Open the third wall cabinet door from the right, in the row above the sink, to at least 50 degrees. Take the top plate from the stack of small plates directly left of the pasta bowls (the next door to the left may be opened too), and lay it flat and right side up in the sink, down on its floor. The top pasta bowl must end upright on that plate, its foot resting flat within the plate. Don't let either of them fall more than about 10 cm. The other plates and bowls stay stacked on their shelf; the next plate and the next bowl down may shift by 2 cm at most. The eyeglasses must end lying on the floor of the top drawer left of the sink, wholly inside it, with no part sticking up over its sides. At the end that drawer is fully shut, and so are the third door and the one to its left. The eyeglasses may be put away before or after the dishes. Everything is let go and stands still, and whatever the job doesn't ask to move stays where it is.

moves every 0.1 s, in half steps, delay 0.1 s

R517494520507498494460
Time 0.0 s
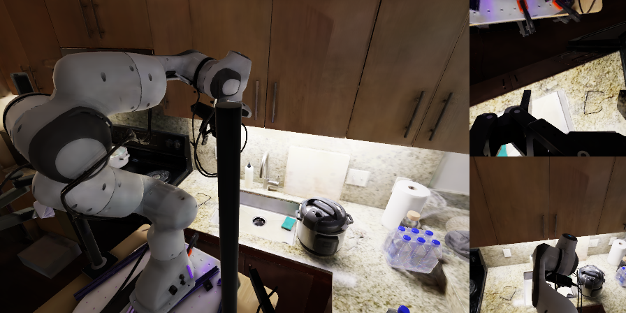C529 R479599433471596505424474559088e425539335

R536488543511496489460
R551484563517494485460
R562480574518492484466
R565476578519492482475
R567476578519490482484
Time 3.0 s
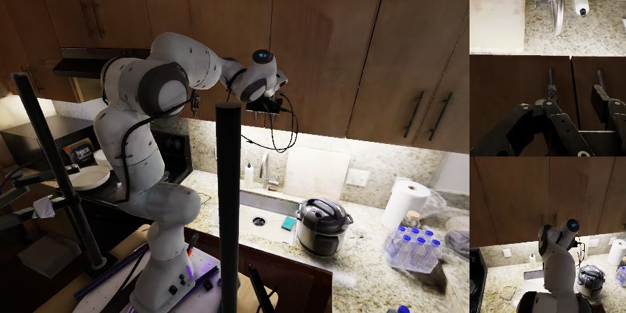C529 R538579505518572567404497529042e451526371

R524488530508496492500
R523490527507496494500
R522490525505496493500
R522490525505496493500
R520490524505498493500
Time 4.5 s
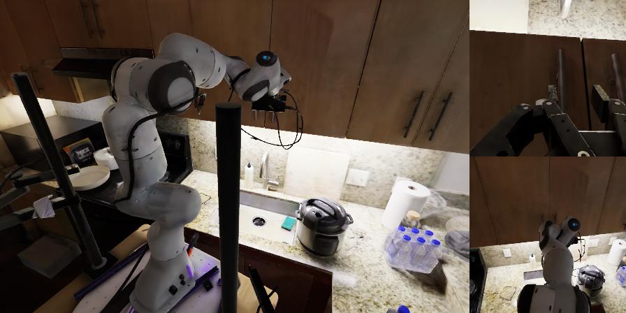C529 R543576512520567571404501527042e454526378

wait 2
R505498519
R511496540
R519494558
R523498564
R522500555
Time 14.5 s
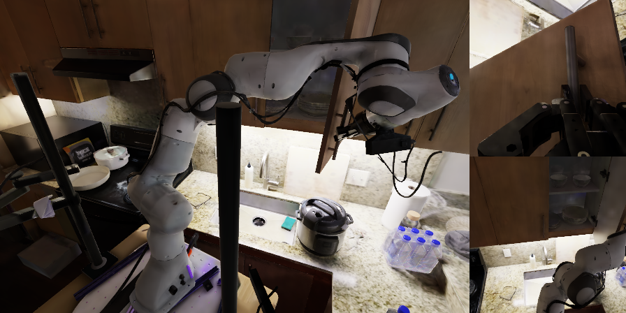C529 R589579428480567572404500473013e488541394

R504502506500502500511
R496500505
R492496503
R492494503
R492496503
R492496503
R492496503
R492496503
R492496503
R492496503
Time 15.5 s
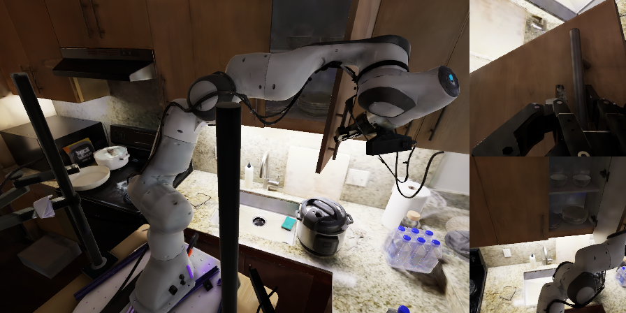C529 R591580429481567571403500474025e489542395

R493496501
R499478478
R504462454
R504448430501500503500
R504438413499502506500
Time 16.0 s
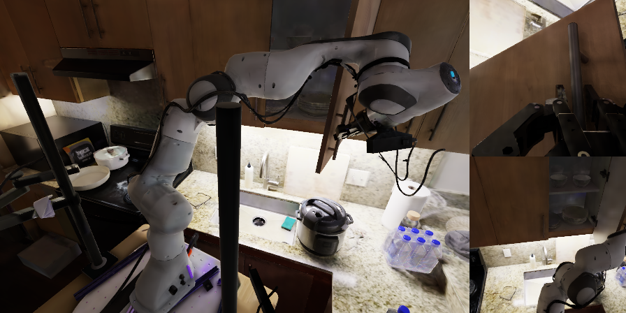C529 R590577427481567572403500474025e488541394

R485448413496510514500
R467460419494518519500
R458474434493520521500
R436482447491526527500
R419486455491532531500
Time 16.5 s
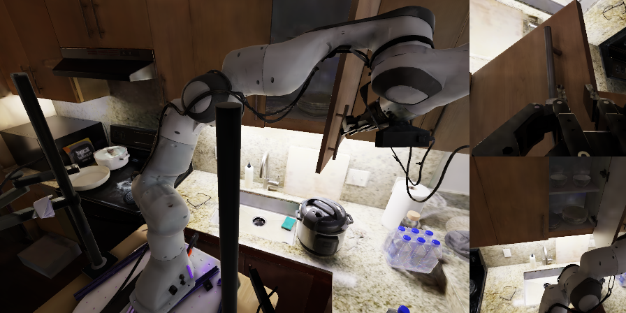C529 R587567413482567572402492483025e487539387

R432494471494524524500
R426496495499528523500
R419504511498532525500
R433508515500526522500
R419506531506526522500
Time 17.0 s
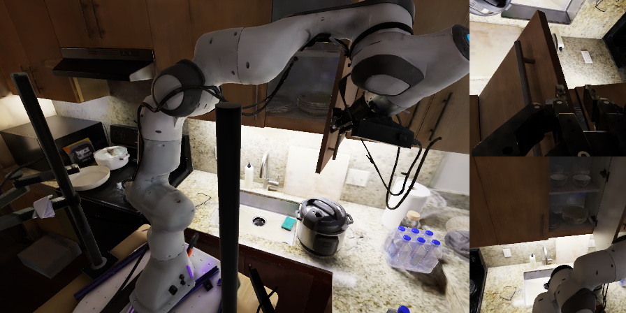C529 R576564409485570570403476503025e473531381

R415506536507528525500
R420508535508524523500
R409500546508526521500
R407502545506528522500
R420508535503526519500
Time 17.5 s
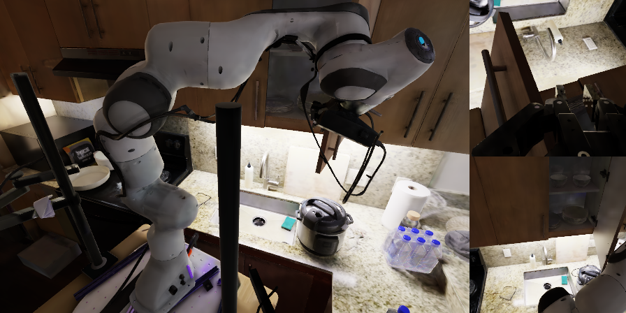C529 R563563418488568573410461522025e454528358

R421514538501528522500
R425520540500532526500
R442526530498526521500
R445528537497528523500
R450530546497532527500
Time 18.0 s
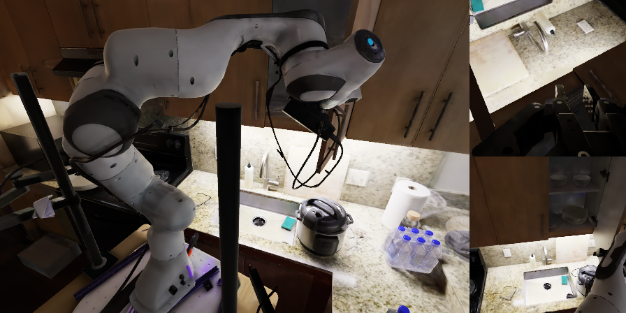C529 R551562428491565575422449535025e441530348

R464530535498528521500
R468532545501530524500
R472532556504532528500
R481528544503528523500
R488530554504528526500
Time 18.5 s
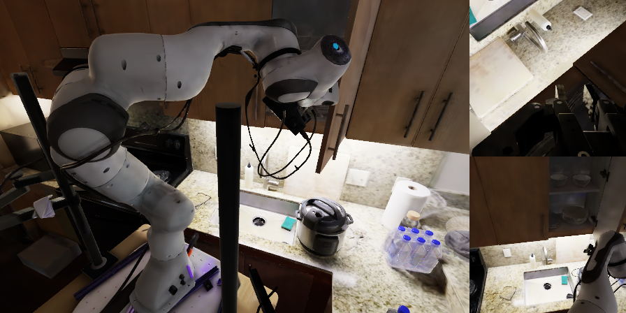C529 R544564439494564576437438547025e435531346

R496530561507530529500
R500530552506526527500
R507532560506526527500
R515534567507528529500
R519534562506526527500
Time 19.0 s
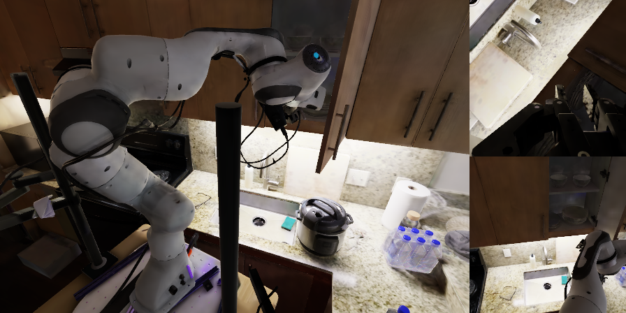C529 R542565451496560580454428552025e434531348

R522538570506526527500
R525536578507528529500
R525534574506526527500
R527536579506524527500
R530538582509522525500
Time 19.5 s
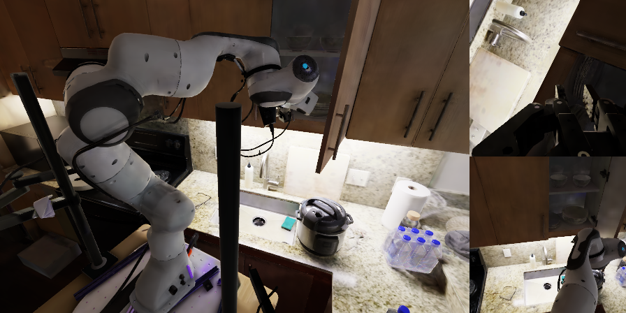C529 R544567465500555583474419553025e437529353

R535538587509522525500
R532536563505516519500
R537534566506512518500
R544530571508512517500
R550530582510512517500
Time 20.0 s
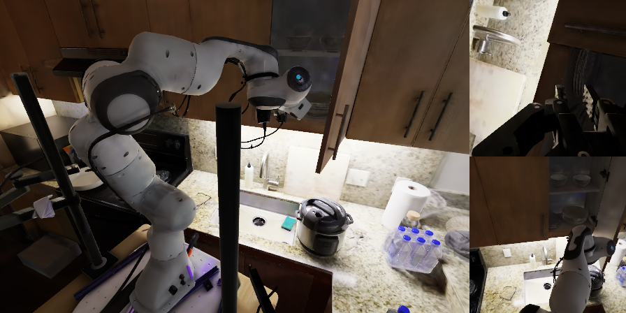C529 R546570480501549587491413549025e443527361

R545530567505510513500
R551534569505506509500
R558534574508502508500
R563536583510500507500
R557536565506500502500
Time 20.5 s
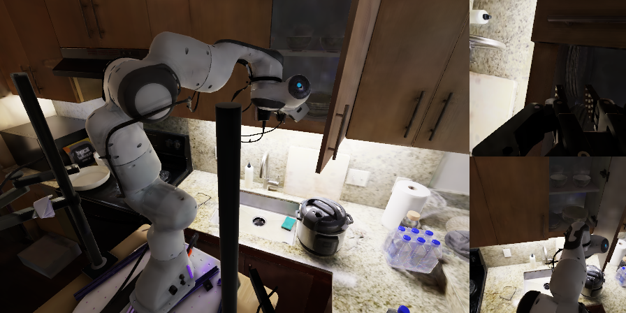C529 R550573494500543590501410543025e450526371

R558540568506494501500
R559538571509490499500
R564538579512488498500
R560536563508492497500
R560540569509492495500
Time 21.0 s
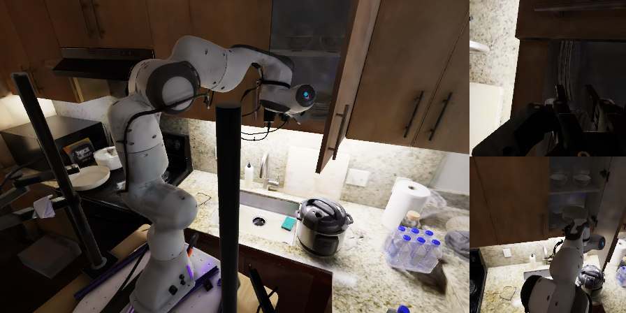C529 R555576507495537593501407537025e459528384

R558538574509490495500
R556536578510488496500
R553538579509490495500
R549538573507492494500
R543534564504494495500
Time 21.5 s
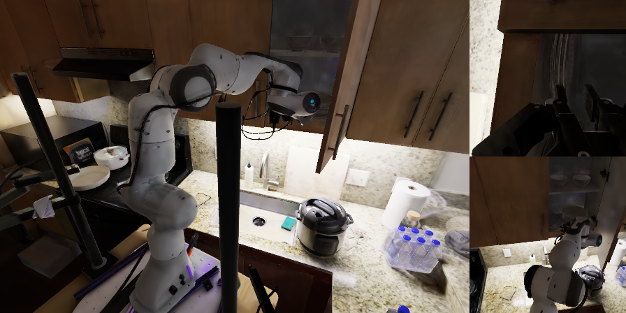C529 R560579521490531595499405531025e466532397

R536530548504494495500
R531524539504496495500
R528524531502496494500
R526524526
R523524523502496496500
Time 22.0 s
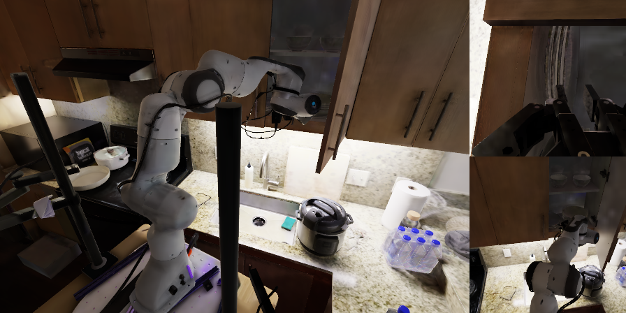C529 R561580529488529595498404529025e470536404

R522524520
R523526518
R523526518
R522526516
R522526509
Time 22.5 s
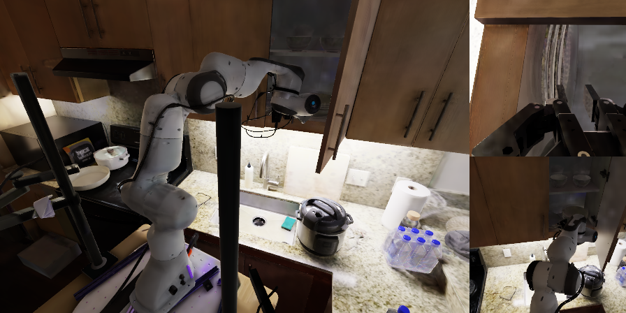C529 R561580534486528595497404528025e471537407

R522526505
R523524501
R522524499
R522524499
R522524499
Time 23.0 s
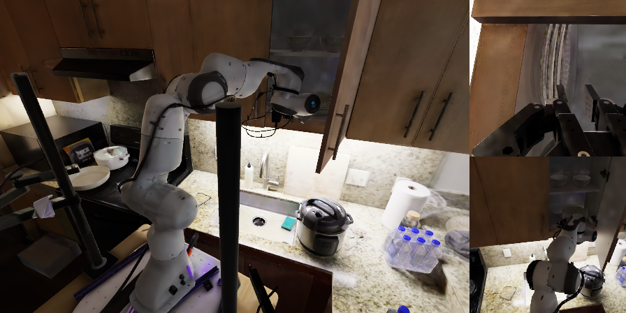C529 R561581535486528595497404528025e472538408

R521522496
R517516496
R510506496
R503500497
R499496497
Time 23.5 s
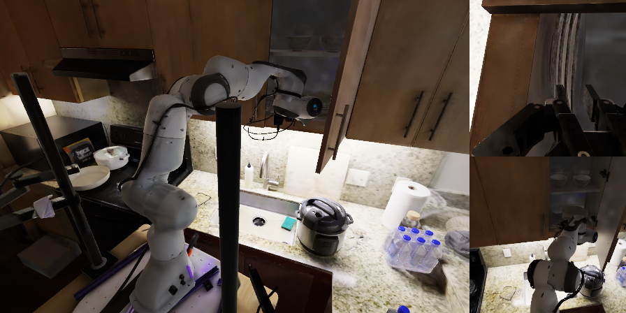C529 R564584534487529595497404529025e473539409

R496496498
R496498498
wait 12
R495498513502500501500
R491498527504500502500
R491498527
R492502534
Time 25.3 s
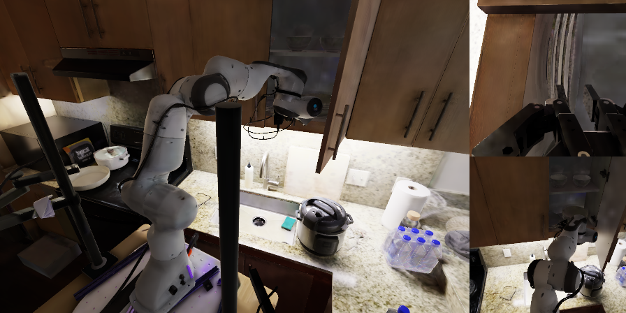C529 R563583536486527595497404527025e473540410

R498504536
R503504538501500498500
R508504538
R511506540
R512506538
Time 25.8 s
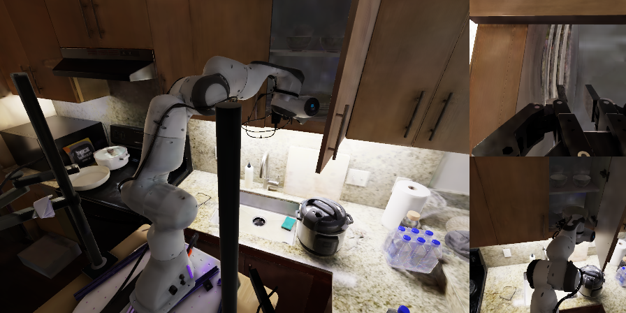C529 R561582539484526595497403526025e473540411

R514506539
R514506539
R516508535
R515508530
R516508524
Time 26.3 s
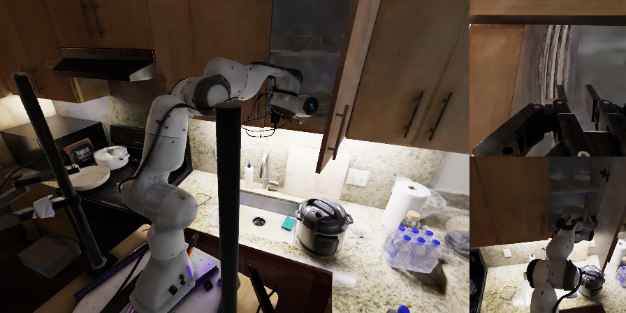C529 R560582542484526595496403525025e474541412

R517506522
R516506520
R514506519
R509504515
R506502507
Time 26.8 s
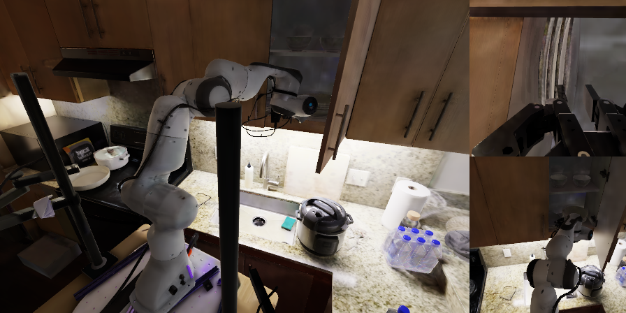C529 R562583544486526595496404526025e474542414

R503502503
hold
hold
hold
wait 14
R496500498502500501475
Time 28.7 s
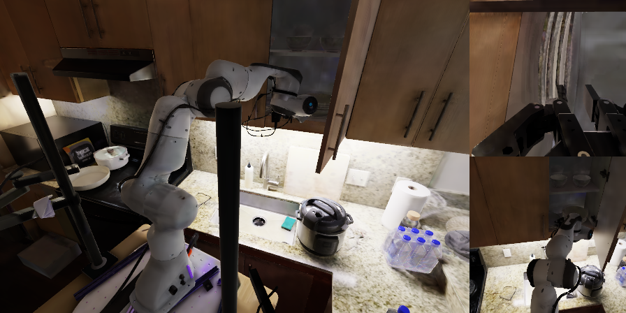C529 R562583545486527595497404526025e475543415

R496500498502500501475
R498500499500500500478
R498496499503500499487
R501492498503500499495
R501492498503500499495
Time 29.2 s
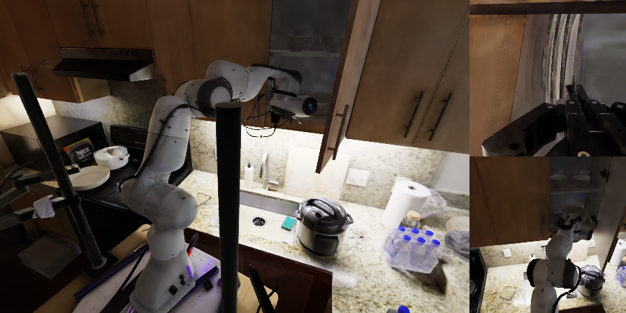C529 R562584545486527595497404527005e475543415

R501492498503500499495
R501492498
R501492498
R501492498
R501492498
R501492498
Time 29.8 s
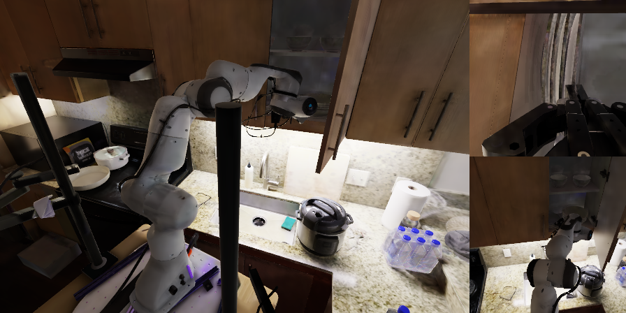C529 R562584545486526595497404526005e475543415

R499494497
R498494499
R498494499
R498494499
R498496499
R496478498502500501495
R496458498506500501495
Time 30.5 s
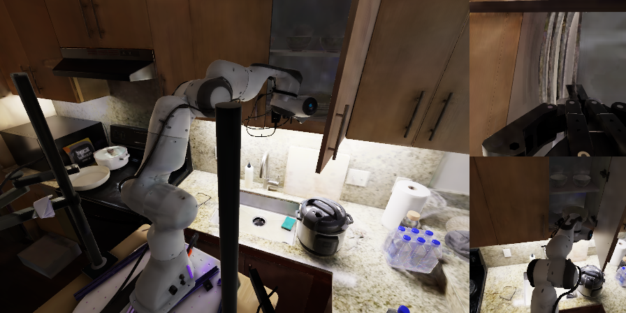C529 R562583545486526596497403525005e475543414

R494430498508502501495
R494410498510502502495
R505398489512510503495
R517394481511518505495
R539420464505532504495
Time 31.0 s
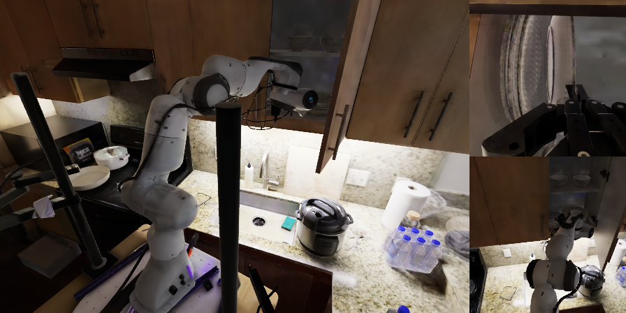C529 R562569543488520597496402519004e473540411

R550450454500540504500
R539490460496534505500
R531514463493532506500
R500500500500500500500
R500500500500500500500
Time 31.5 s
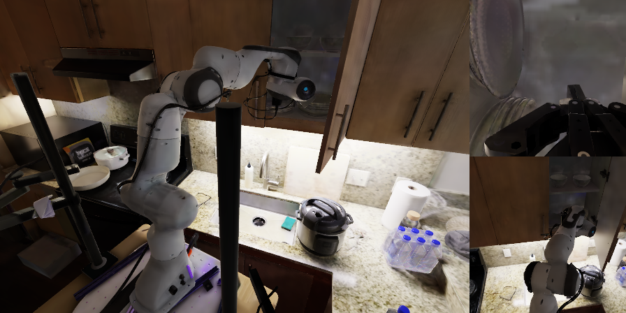C529 R570556536507515599499401515000e469536405

R501504503
R508512501
R508518501
R507520503
R507520503
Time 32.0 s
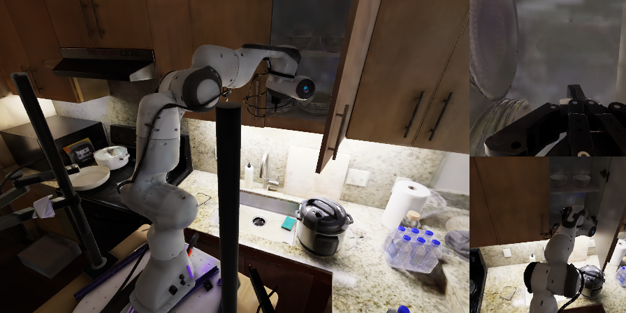C529 R569554535506514599499401514000e468535404

R507520503
R505516504
R503510503
R500504504
hold
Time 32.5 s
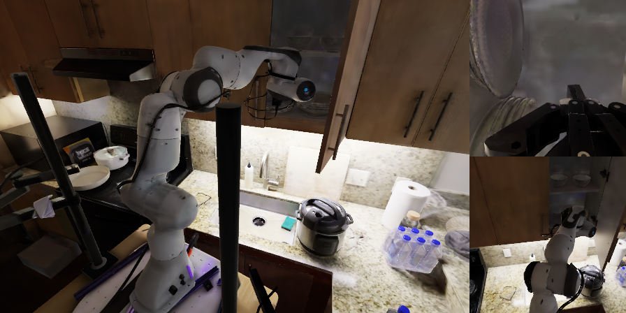C529 R571557535506515599499401515000e469536405

R498498504
hold
hold
hold
hold
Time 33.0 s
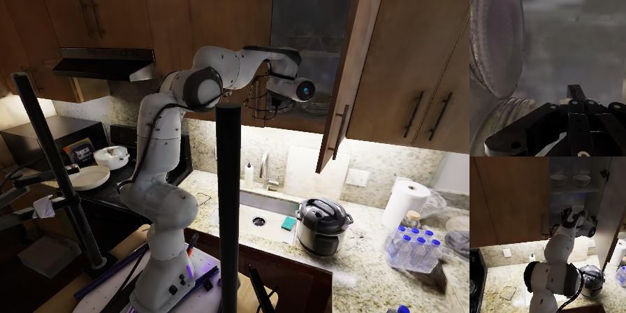C529 R570557536506515599499401515000e469536405

hold
hold
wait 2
R491526490493492501525
R483554480486484503525
R475576472482478506522
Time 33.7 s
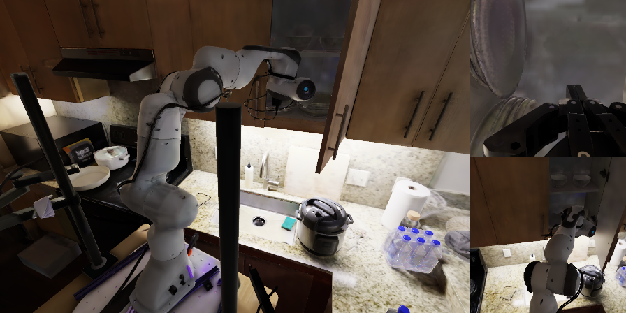C529 R570558536505517598497402517007e469536405

R471588466482476507513
R475576468485478509505
R479568474490482509500
R481558479492486508500
R481550483495488507500
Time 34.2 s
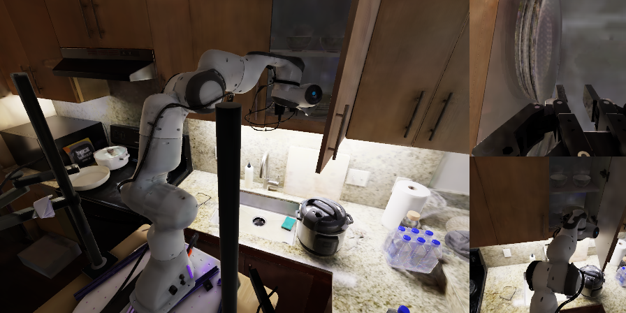C529 R568572533495528596495404528025e471537406

R482538486498490506500
R484530487498492504500
R487526486498492504500
R487524486499492502500
R487522486501492503500
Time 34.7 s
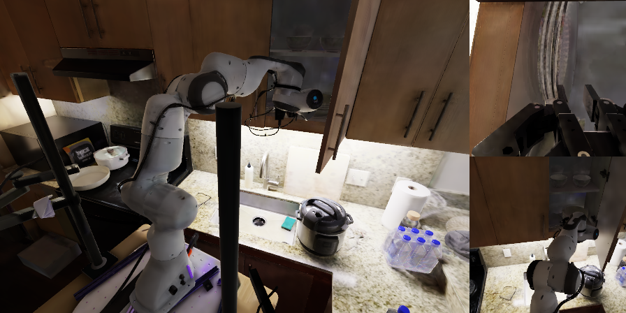C529 R567579533492531595496405531025e472538408

R487522486501492503500
R487522486501492503500
R487522486501492503500
R487516486501492503500
R487508486501494503500
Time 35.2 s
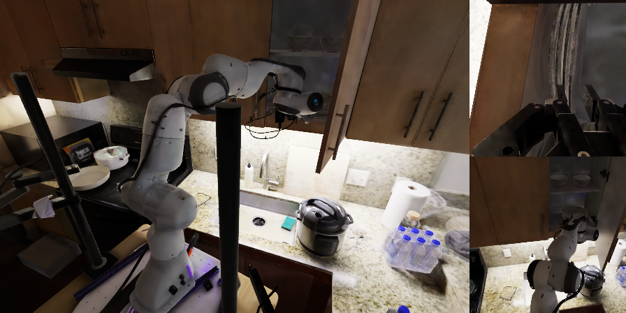C529 R567583533490533594496405532025e473539408

R489504485503494503500
R489500485504494502500
R488500486504494502500
R488500486503494503500
R490500487
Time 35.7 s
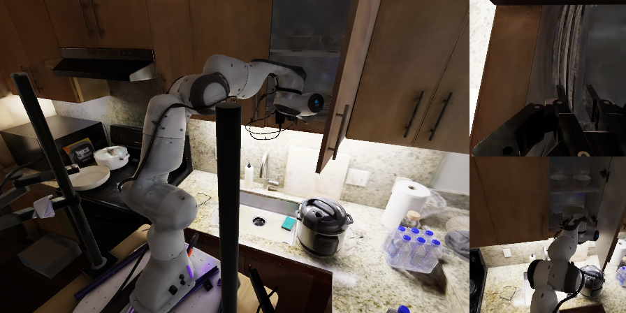C529 R566583532488533594495405532025e473539408

R491498492
R491496496
R492496499
R492494499
R496494498
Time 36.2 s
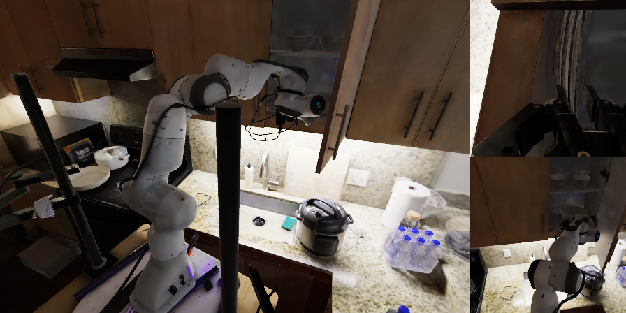C529 R565584531486532594496405531025e473539408

R499496497
hold
hold
hold
hold
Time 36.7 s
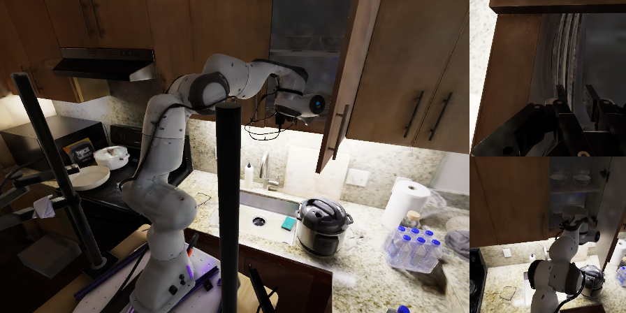C529 R565583531487531594496405531025e473538407

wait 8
R499500517501502498500
R497500533503502499500
R497498533
R499496539
R504494541504500500500
R507494544506500501500
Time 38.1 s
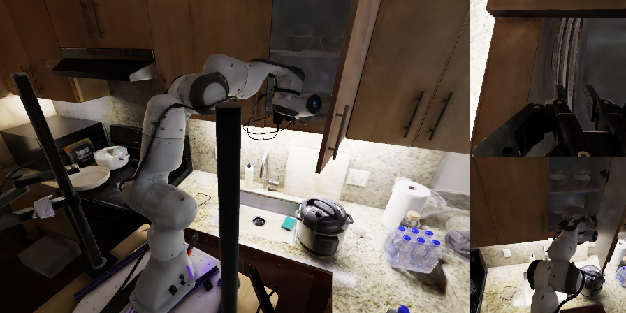C529 R563584534487532594496405531025e473538408

R509496545
R510498543
R511498541
R510496539
R510496539
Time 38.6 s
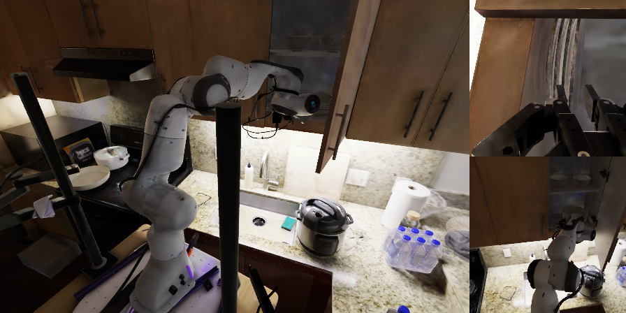C529 R562583538486530594495405530025e474540410

R509496536
R509496530
R509498525
R510498522
R510496522
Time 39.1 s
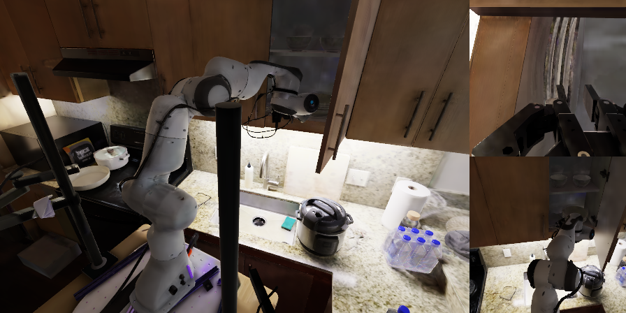C529 R562583540486530594494405530025e474541411

R508496521
R507498518
R506500511
R507500505
R504500500
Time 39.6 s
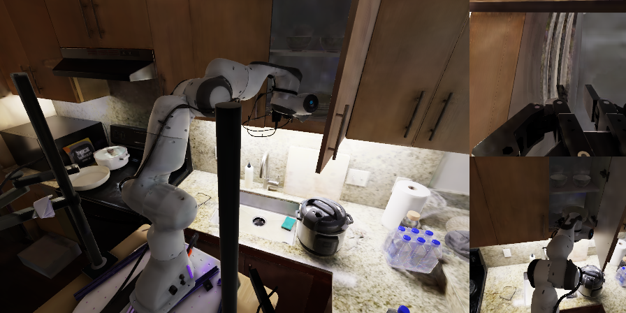C529 R563583543487529595495404529025e475542413

hold
hold
R497498497
R496500498
R496500498
R496500498
R496500498
R497500497
R497500497
R497500497
R497500497
hold
R497500497
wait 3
R497500497500500500475
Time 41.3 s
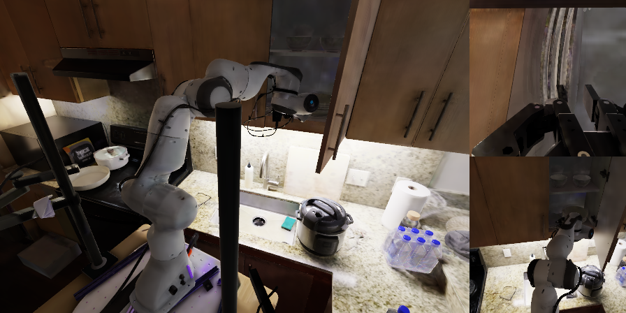C529 R564583543487529595496404529025e475542413

R499500497500500500475
R499500497500500500477
R498496499501500498487
R498492499501500498493
R498490499501500498494
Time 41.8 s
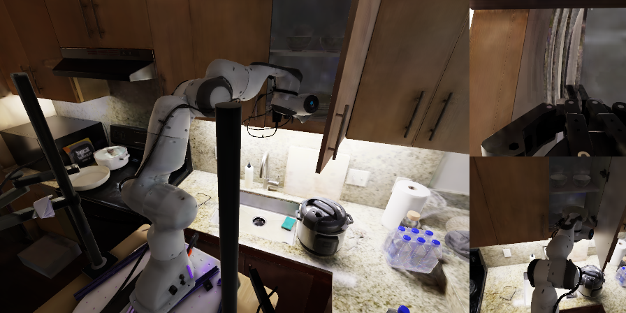C529 R564584543487530595496404529006e475542413

R498492499501500498494
R497492501
R498492499
R498492499
R498494499
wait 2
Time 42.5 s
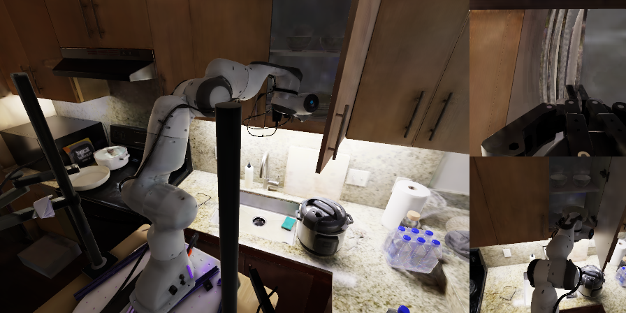C529 R563582543487529595496404529006e475542413

hold
hold
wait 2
R500480500506500501494
R500460500510500502494
R498430499514502502494
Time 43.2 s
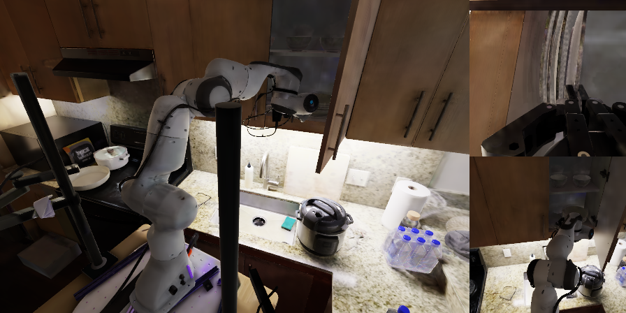C529 R563582543487529595495404528006e474541412

R498406499518502503494
R508390492520510504494
R518386484517518505494
R539410469513532505494
R549440460508540508494
